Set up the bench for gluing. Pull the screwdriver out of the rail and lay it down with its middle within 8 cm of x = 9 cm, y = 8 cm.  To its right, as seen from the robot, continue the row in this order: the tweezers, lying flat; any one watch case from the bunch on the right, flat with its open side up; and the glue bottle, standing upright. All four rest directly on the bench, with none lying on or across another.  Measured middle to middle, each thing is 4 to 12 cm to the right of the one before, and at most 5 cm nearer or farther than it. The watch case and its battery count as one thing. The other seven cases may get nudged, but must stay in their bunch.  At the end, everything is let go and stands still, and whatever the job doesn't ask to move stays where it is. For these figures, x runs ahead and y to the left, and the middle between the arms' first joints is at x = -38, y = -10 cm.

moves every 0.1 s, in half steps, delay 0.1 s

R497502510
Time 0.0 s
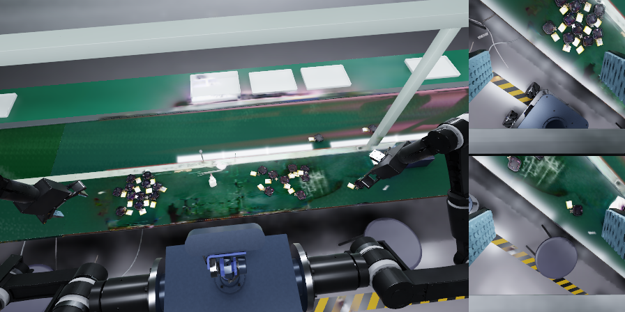C558 R605714364499595532571479568085 L359716338495596529572483568086

R494510532500506500500
R484522562497514500500
R472540590497516500500
R458562611497518500500
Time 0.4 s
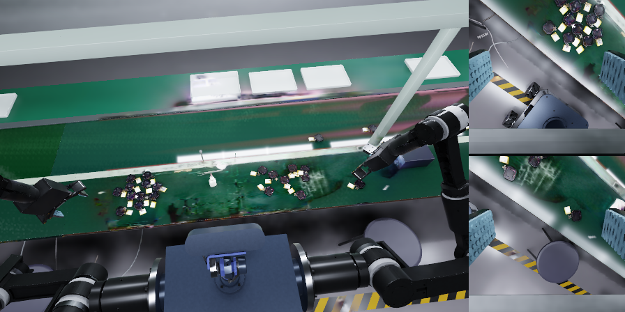C558 R600718377500595532576479562085 L359716338495596529572483568086

R443586624496520501500
R426612629497516502500
R409640622497514502500
R392664607496514505500
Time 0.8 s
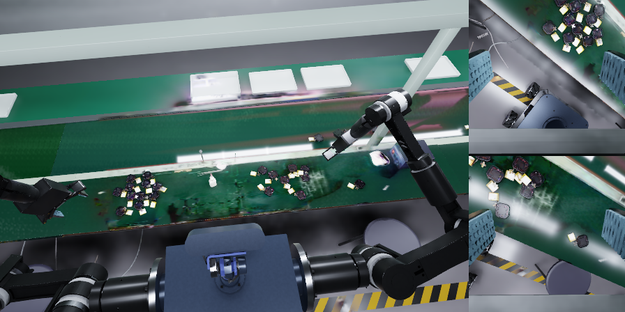C558 R584740405502595530585483550085 L359716338495596529572483568086

R380682584494512509500
R374690555493510510500
R371686528493506510500
R379670505494504512500
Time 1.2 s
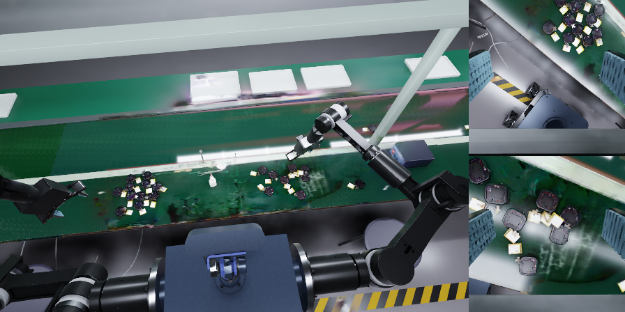C558 R556779419495596527590492543085 L359716338495596529572483568086

R399642488494504512500
R424606481494504509500
R458562486496502505500
R490526493
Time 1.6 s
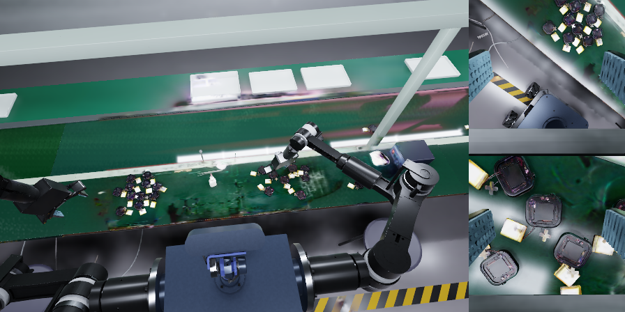C558 R537801416488596524591501541085 L359716338495596529572483568086

R504506499
R508502501
R507502500
R508502501
R508502501
R504500499
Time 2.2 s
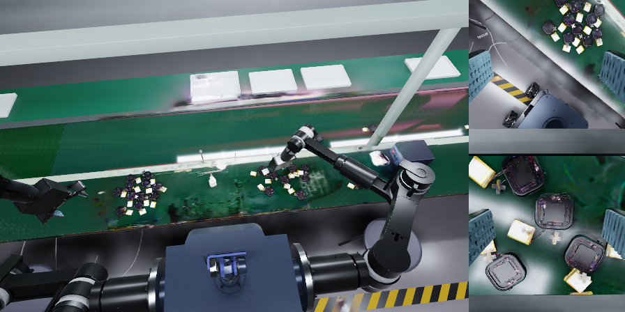C558 R537802416488596524591501541085 L359716338495596529572483568086

hold
hold
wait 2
R501512504500504500485
R500522510500508500485
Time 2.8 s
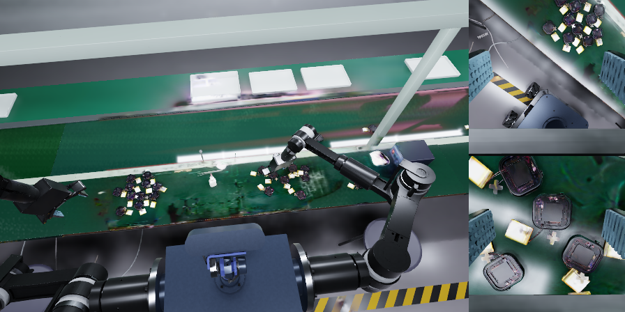C558 R538802417489596524592501540084 L359716338495596529572483568086

R500516507499504498489
R501516504499504498490
R499522506500506500492
R498518504500504500493
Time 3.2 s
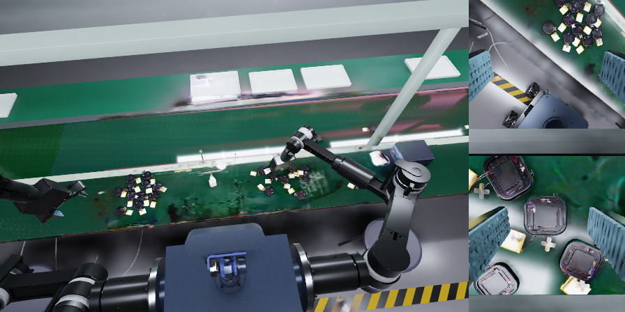C558 R538807419491597524594500535059 L359716338495596529572483568086

R500516503
R498518501
R500518500
R500512500
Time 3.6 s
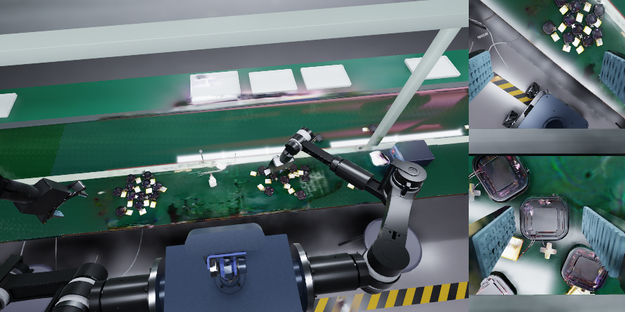C558 R538811419491597524594500534058 L359716338495596529572483568086

R500508500
R500504500
R500502500500500500480
R500500500500500500480
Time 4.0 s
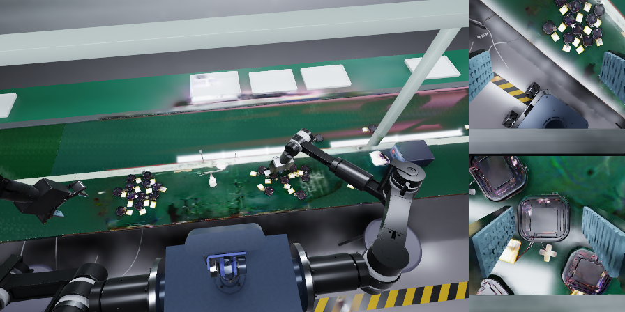C558 R538812419491597524594501534055 L359716338495596529572483568086

R499500498500500500486
R500500500500500500493
R500500500500500500493
R500500500500500500493
R500488500
R500476500
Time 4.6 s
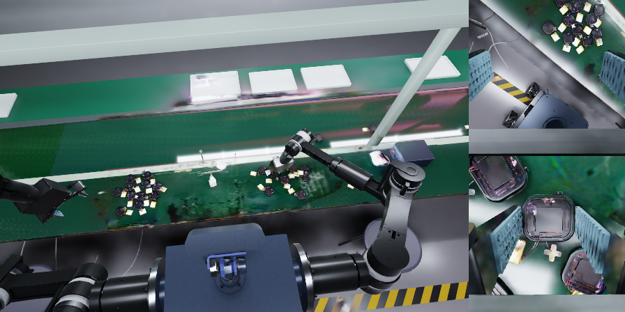C558 R538812419491597524594500534045 L359716338495596529572483568086

R500480503
R498480501
R500474500
R500478500
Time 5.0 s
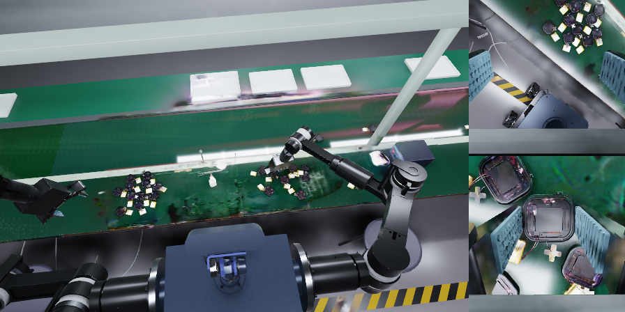C558 R538807419491597524594500534045 L359716338495596529572483568086

R500492500
hold
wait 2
R488500497
R453502490
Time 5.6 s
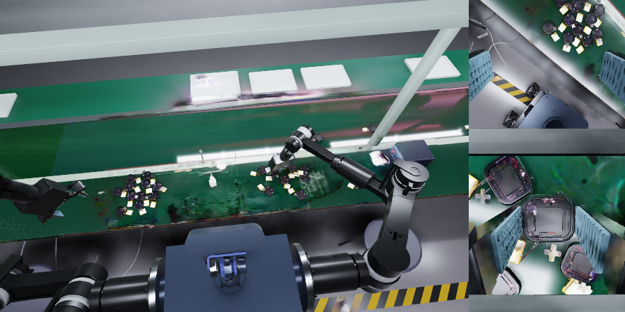C558 R538806419491597524594500534045 L359716338495596529572483568086

R409502478498502501490
R373502459
R351500443499500498490
R344498431500502497490
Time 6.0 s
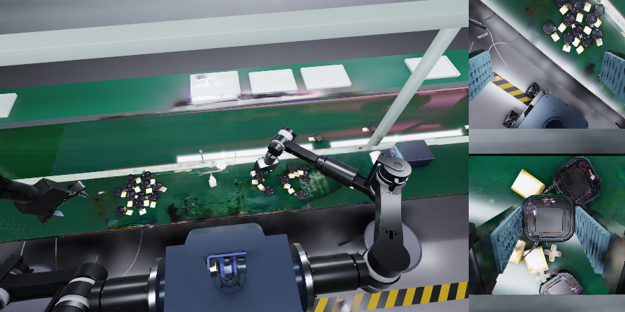C558 R513806411491597523595501531045 L359716338495596529572483568086

R350494425
R370492425501500502490
R400494435
R439496458
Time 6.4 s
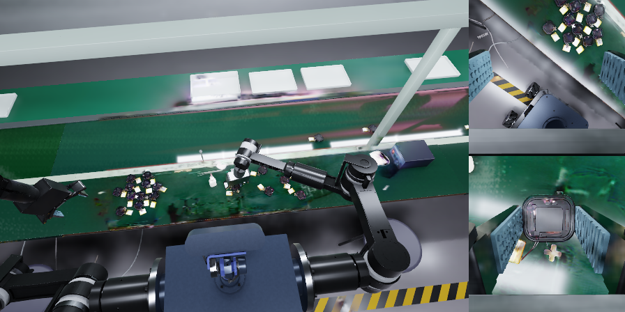C558 R485804396491597524595501530045 L359716338495596529572483568086

R475498483
R496500498
hold
hold
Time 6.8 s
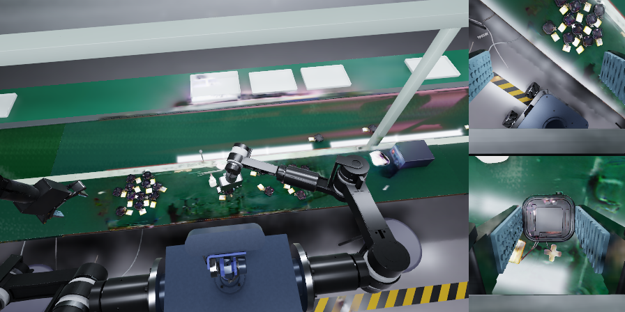C558 R482804393491597524595501531045 L359716338495596529572483568086

hold
R500510500
R500520500
R499522498
R500512500
R500510500
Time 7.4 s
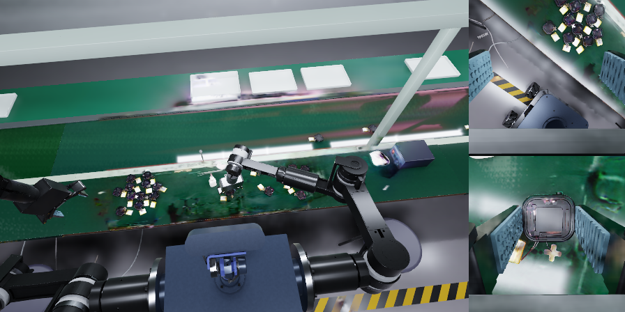C558 R483808394492597524595501530045 L359716338495596529572483568086

R500514500
R500516500
R499514498
R499510498
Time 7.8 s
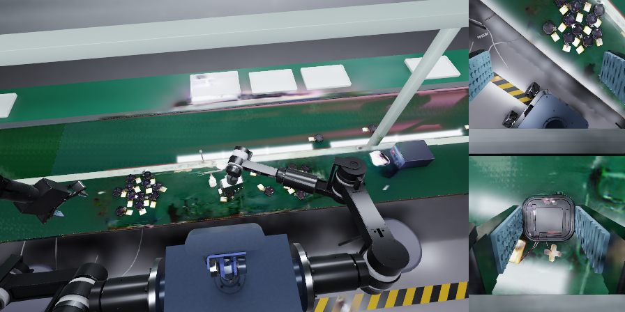C558 R483810394492597524595501530045 L359716338495596529572483568086

R500506500
R500504500
R500502500500500500518
R500502500500500500517
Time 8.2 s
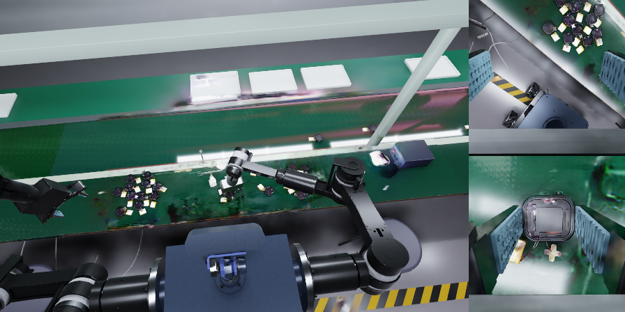C558 R483811394492597524595501530047 L359716338495596529572483568086

R500502500500500500514
R500500500500500500505
hold
hold
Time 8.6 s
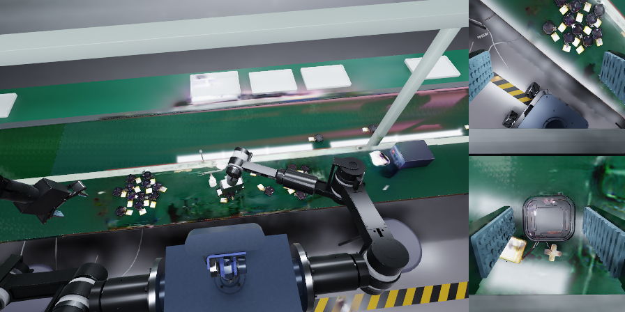C558 R483812394492597524595501530059 L359716338495596529572483568086

hold
R500490500500500500514
R500478500500500500514
R500474500500500500522
R500474500500500500515
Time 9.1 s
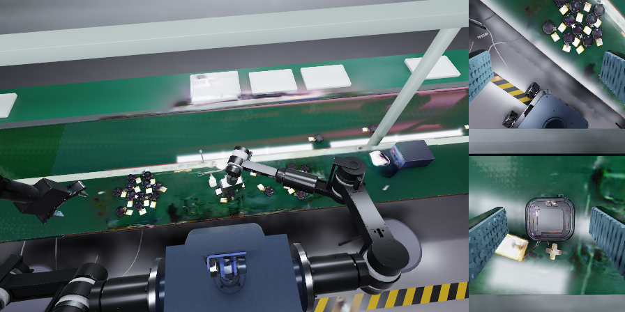C558 R482808394491597524595501530073 L359716338495596529572483568086

R500484500502500499510
R501496502
hold
hold
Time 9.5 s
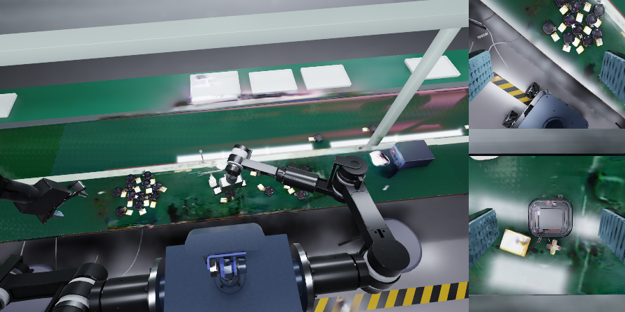C558 R483806394492597524595500530081 L359716338495596529572483568086

hold
R464458512515492507500
R399380522542476516500
R388364513546474518500
R444430502522486509500
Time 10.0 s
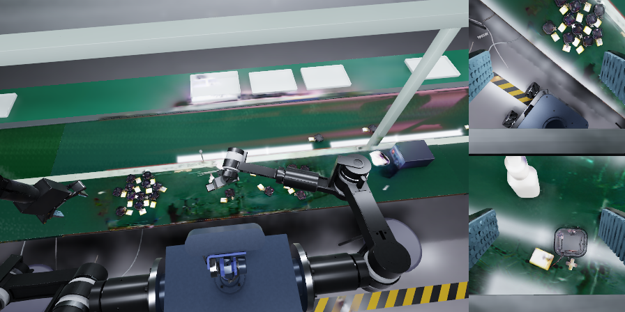C558 R466787396479588543591501542081 L359716338495596529572483568086

R490486500
hold
hold
hold
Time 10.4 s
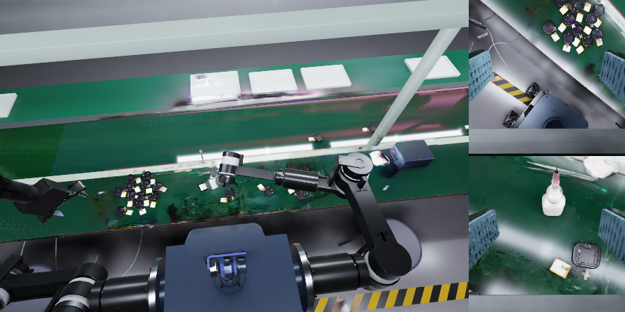C558 R465786396478587544590501544081 L359716338495596529572483568086

hold
R499510508500500500496
R498518514
R497518510
R497518510500500500492
R497522512500500500493
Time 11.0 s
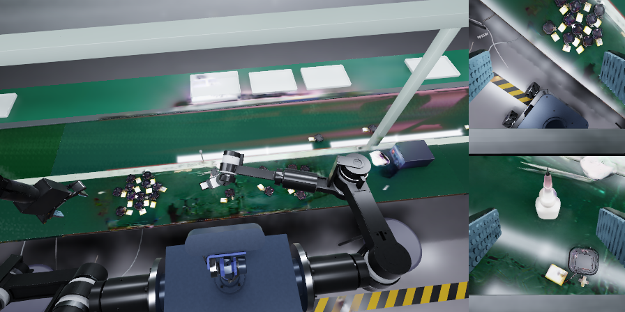C558 R466789399478587545590501543078 L359716338495596529572483568086

R497518510500500500495
R497518510500500500494
R496522515500500500495
R498518511500500500495
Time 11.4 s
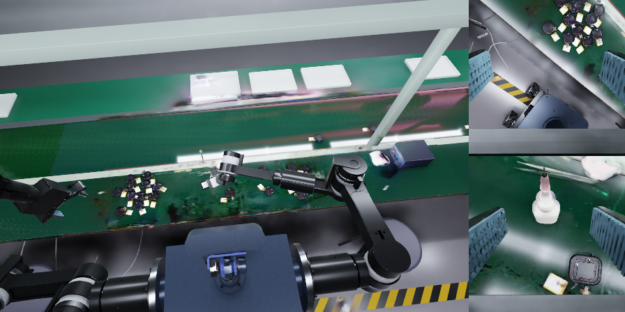C558 R465794402478587545590500543066 L359716338495596529572483568086

R497518510500500500493
R495522514500500500495
R497518510500500500495
R496518508500500500493
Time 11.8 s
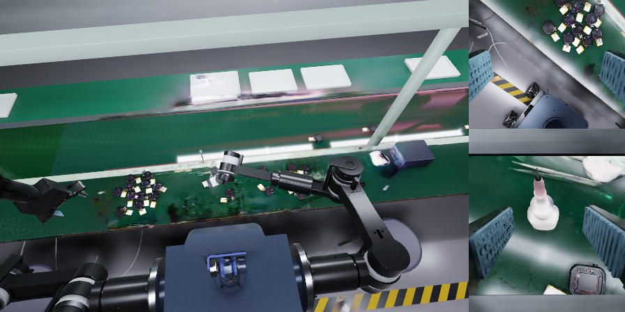C558 R464797404478587545590500543060 L359716338495596529572483568086

R493522510498500501495
R496518508498500501495
R496518508500500500492
R494520509500500500495
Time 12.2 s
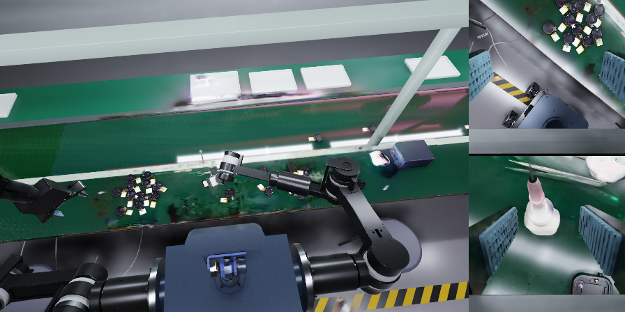C558 R463801407478587545590501543051 L359716338495596529572483568086

R496520508500500500495
R498512504500500500490
R497502500500500500495
R499500498500500500490
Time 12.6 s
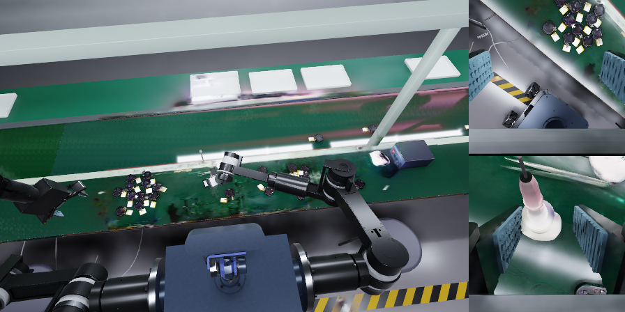C558 R463804408478587545590501543040 L359716338495596529572483568086

R500500500500500500490
R500500500500500500495
R500500500500500500490
R500500500500500500490
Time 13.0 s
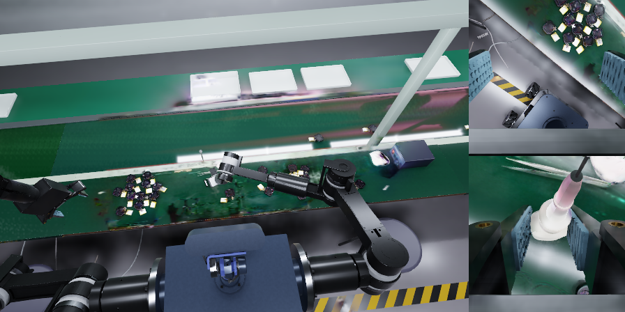C558 R463804408478587545590501543028 L359716338495596529572483568086

R500500500500500500490
R500500500500500500490
R500500500500500500490
R500500500500500500495
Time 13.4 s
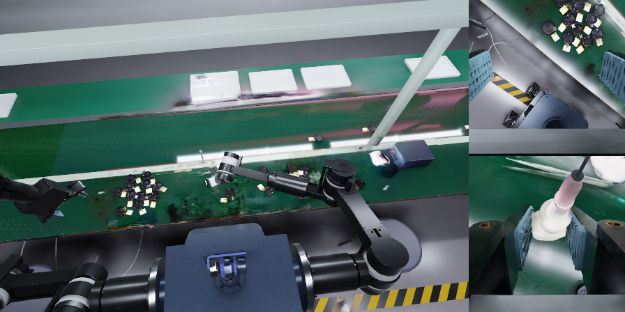C558 R463804408478587545590501543026 L359716338495596529572483568086

R500500500500500500495
R500488500500500500495
R500476500500500500505
R501482502
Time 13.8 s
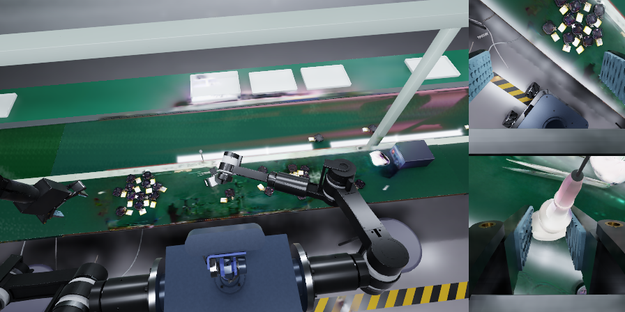C558 R462802408478587545590501543026 L359716338495596529572483568086

R501482502
R500474500
R498480501
R500480500
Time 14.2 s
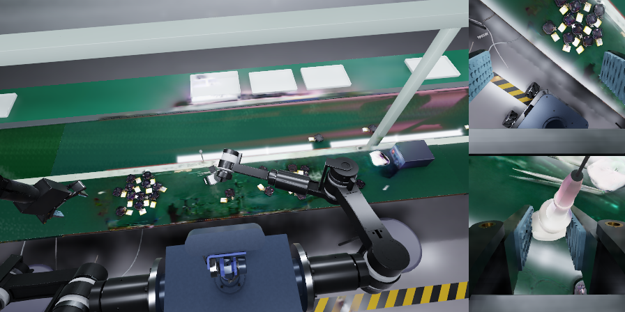C558 R462798407478587545590501543026 L359716338495596529572483568086

R500474500
R498482501
R500494500
hold
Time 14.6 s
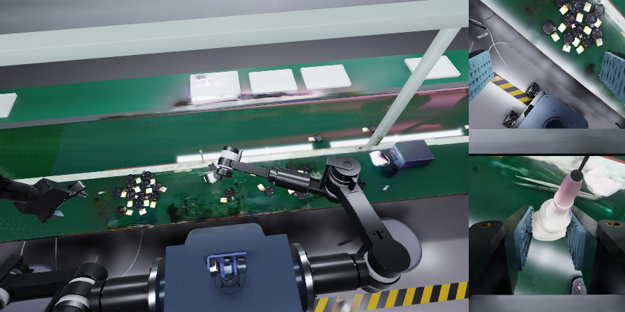C558 R462794407478587545590501543026 L359716338495596529572483568086

hold
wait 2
R506500501
R518502501500496500500
R537506503499490498500
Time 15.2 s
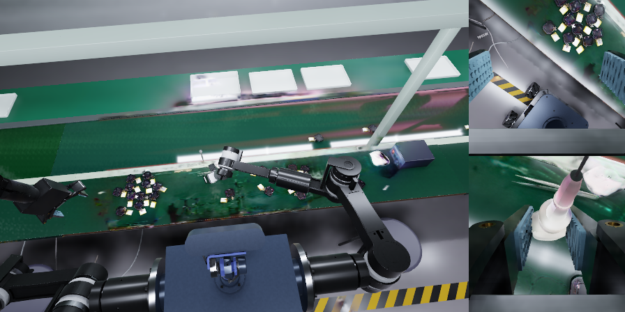C558 R464794407477587544590501545026 L359716338495596529572483568086

R554510500499486498500
R570510493498484501500
R579510486498482501500
R585508477500482500500
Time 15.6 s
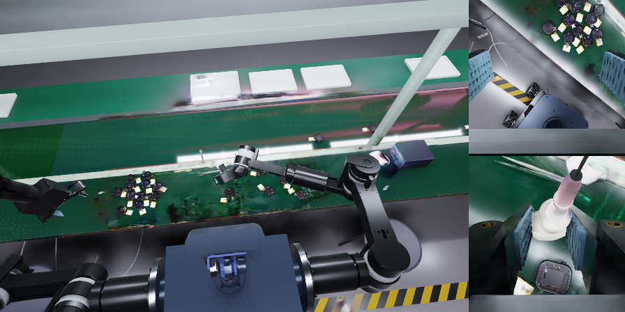C558 R477796406472587541583500556026 L359716338495596529572483568086

R582506467500482500500
R577504460500482500500
R570500456500484500500
R557498460501488502500
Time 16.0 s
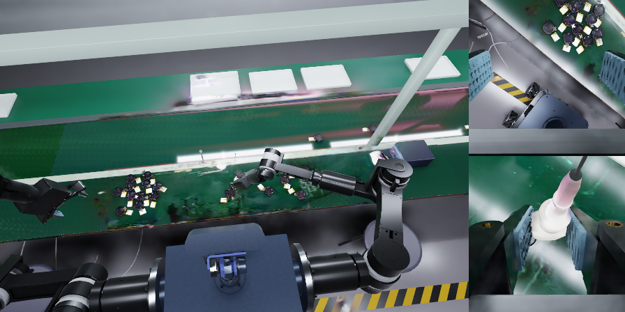C558 R493796397466587536573500568026 L359716338495596529572483568086

R541498467501490502500
R525500479
R511500494
hold
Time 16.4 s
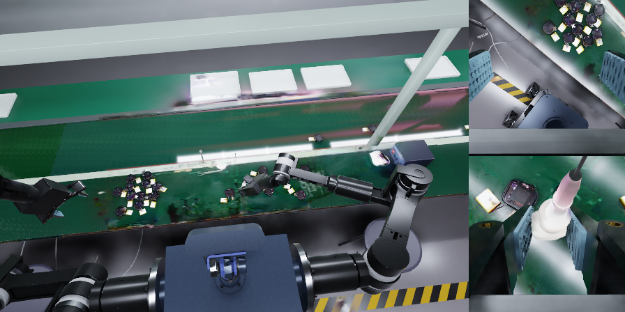C558 R499796392464586535570500571026 L359716338495596529572483568086

hold
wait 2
R500512500500500500490
R500524500
R499520498
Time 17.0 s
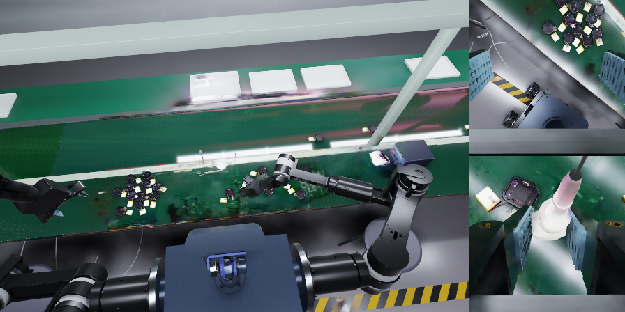C558 R499798392464586535570500571026 L359716338495596529572483568086

R499520498
R500526500
R500522500
R502510499
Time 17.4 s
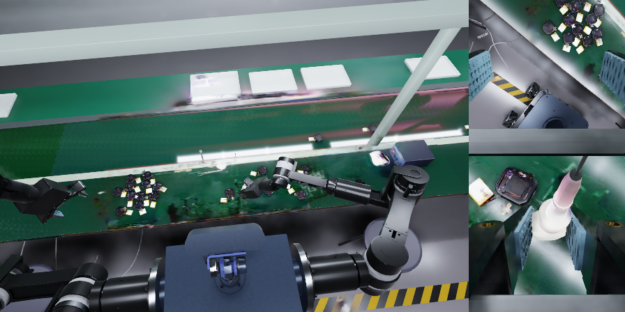C558 R499803392464587535570500571026 L359716338495596529572483568086

R500504500
R500502500500500500524
R500502500500500500524
R500500500500500500520
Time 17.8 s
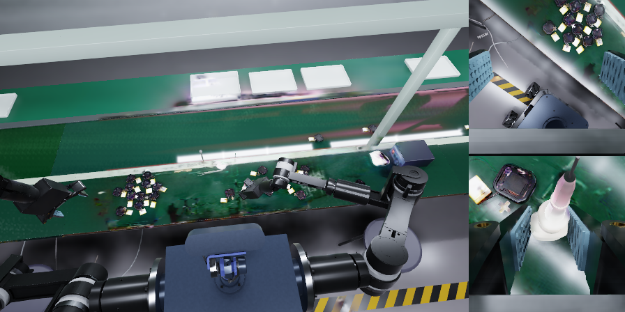C558 R499803392464587535570500571044 L359716338495596529572483568086

R500500500500500500506
hold
hold
hold
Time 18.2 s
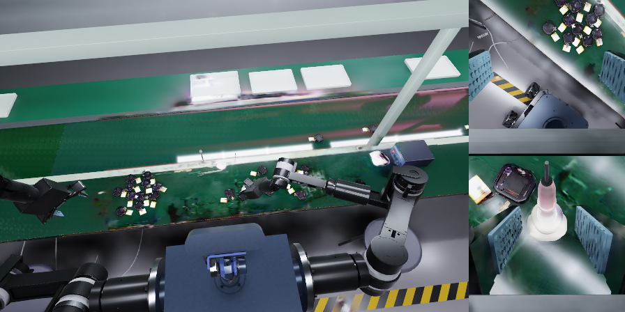C558 R499803392464587535570500571047 L359716338495596529572483568086

R507498492500500500505
R512496486500500500505
R513496488
R513496490500500500506
R511496492500500500506
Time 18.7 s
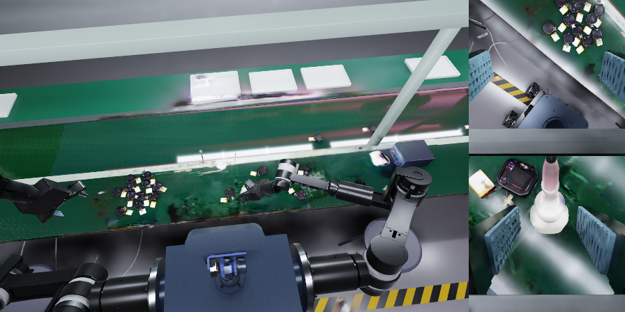C558 R501803389464586535570500571050 L359716338495596529572483568086

R511496492500500500505
R508498491
R508498491500500500506
R508498491500500500506
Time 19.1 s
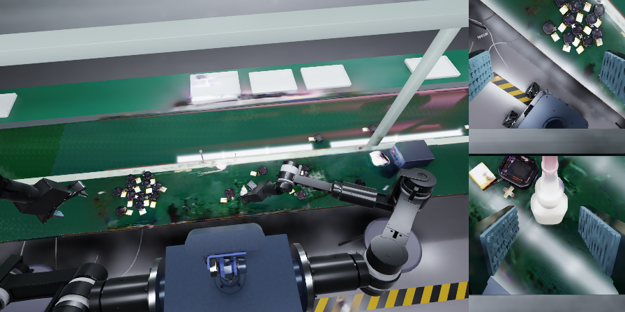C558 R503802387463586535570501572054 L359716338495596529572483568086

R508498494500500500505
R506498495
R506498495
R506498495
